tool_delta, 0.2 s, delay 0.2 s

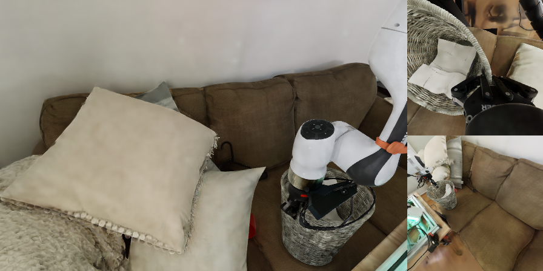R 331 607 466, 16 99 6, -86 17 -49, 8. Camera 853, 3 57 82, 100 -6 0

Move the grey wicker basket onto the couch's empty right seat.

R489464451503498498492
